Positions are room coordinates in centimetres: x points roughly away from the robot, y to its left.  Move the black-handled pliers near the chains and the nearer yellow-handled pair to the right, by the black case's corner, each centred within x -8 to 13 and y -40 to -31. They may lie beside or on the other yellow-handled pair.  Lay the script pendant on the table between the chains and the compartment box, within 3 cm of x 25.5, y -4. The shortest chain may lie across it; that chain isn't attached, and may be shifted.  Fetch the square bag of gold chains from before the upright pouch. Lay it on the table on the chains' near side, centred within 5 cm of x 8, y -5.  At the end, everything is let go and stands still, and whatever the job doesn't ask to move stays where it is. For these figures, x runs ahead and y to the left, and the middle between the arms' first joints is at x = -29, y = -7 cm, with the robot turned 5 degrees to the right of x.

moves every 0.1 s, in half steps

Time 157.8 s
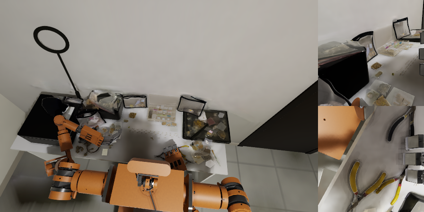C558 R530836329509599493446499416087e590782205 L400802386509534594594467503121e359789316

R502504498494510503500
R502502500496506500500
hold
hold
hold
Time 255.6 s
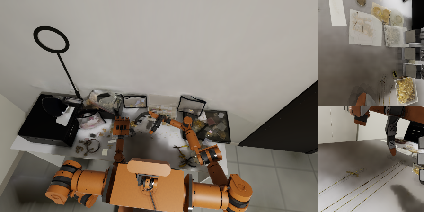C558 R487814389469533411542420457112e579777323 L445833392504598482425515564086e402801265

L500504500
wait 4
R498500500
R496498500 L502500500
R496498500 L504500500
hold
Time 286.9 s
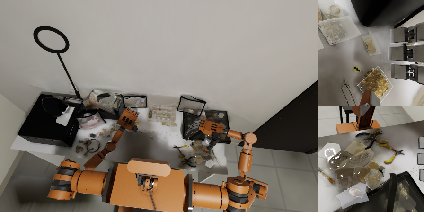C558 R589799355500579438527441424112e641787286 L453830409483599500462493592052e371798296

hold
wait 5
L498504504498502498508
L497506506496506498508
L497506506498506500500
L498506504498504498505
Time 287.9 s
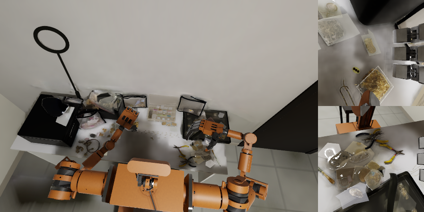C558 R589799355500579438527441424112e641787286 L453831410485599498465496593060e369797299

L498506504
L498506504498500500500
L500506500496500498500
L498506500
L498504502
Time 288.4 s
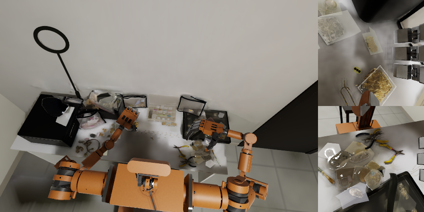C558 R589799355500579438527441424112e641787286 L453833410486599496466499594062e367796300

L500504500498502500500
L500504500
L500506500
L498504500
L498504500498498500500
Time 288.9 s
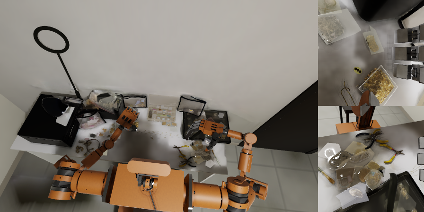C558 R589799355500579438527441424112e641787286 L453834410486599495466500594062e367796301

L500506502
L502504500
L498502502
L500504500
L500506500
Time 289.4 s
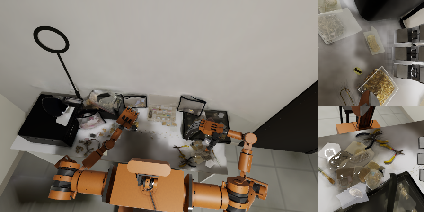C558 R589799355500579438527441424112e641787286 L453835411486599495465500594061e368796301

L500506500
hold
hold
hold
hold
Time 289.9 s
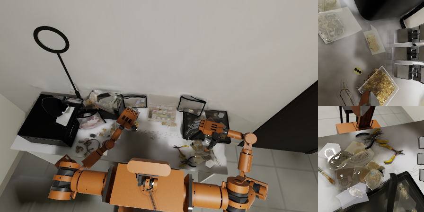C558 R589799355500579438527441424112e641787286 L453835411486599495465500594061e367796301

hold
hold
hold
hold
hold
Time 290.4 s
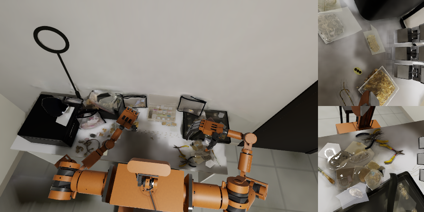C558 R589799355500579438527441424112e641787286 L453835411486599495465500594061e367796301

hold
hold
hold
hold
hold
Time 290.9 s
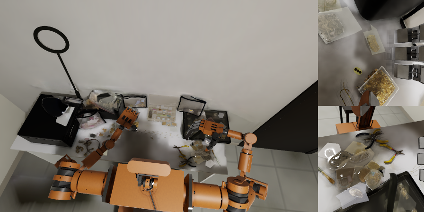C558 R589799355500579438527441424113e641787286 L453835411486599495465500594061e367796301

hold
hold
hold
hold
hold
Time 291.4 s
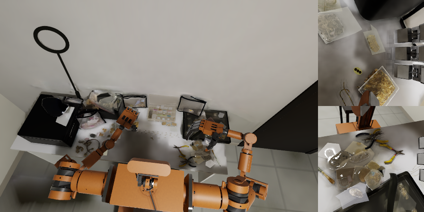C558 R589799355500579438527441424113e641787286 L453835411486599495465500594061e367796301

hold
hold
hold
hold
hold
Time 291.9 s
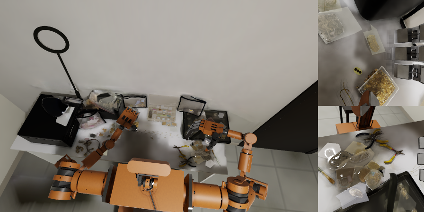C558 R589799355500579438527441424113e641787286 L453835411486599495465500594062e367796301

hold
hold
hold
hold
hold
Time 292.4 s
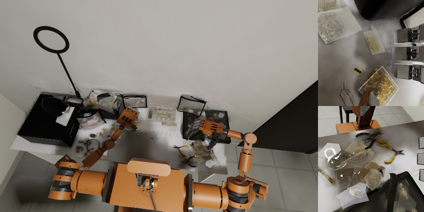C558 R589799355500579438527441424113e641787286 L453835411486599495465500594062e367796301

hold
hold
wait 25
L500500500504502500500
L500502500506502501500
L498502500509502505500
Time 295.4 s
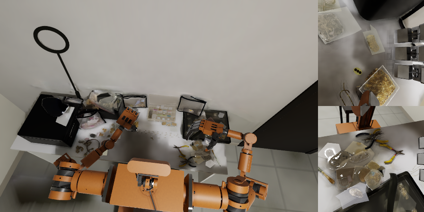C558 R589799355500579438527441424113e641787286 L453835411486599497466498594062e365794303

L500502500508502503500
hold
hold
hold
hold
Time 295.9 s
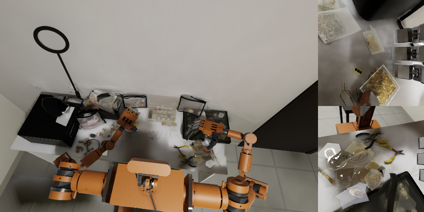C558 R589799355500579438527441424113e641787286 L453836411485599500467495594062e364794304

hold
hold
hold
hold
hold
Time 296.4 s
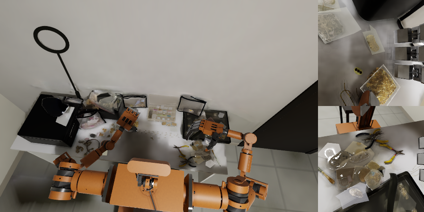C558 R589799355500579438527441424113e641787286 L453836411485599500467495594062e364793304

hold
hold
hold
hold
hold
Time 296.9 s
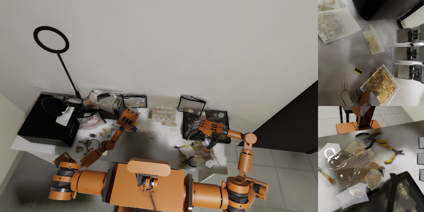C558 R589799355500579438527441424113e641787286 L453836411485599500467495594062e364793304

hold
hold
hold
hold
hold
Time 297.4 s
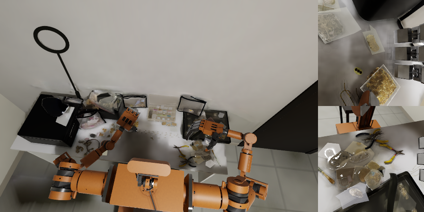C558 R589799355500579438527441424113e641787286 L453836411485599500467495594062e364793304

hold
hold
hold
hold
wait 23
L500500502
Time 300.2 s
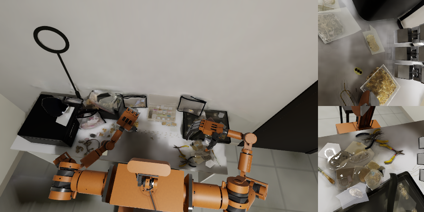C558 R589799355500579438527441424113e641787286 L453836411485599500467495594062e364793304

L498500504
hold
L500500504500498500495
L501500506500498500495
L502500504
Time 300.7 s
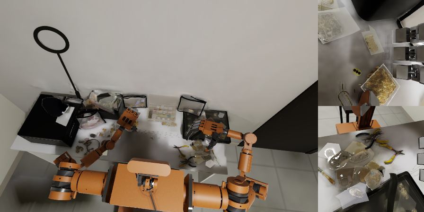C558 R589799355500579438527441424113e641787286 L453836411485599500467495594056e364793304

L500500504502498500500
L501500506
L500500504
L500500504
L500500504500498502500
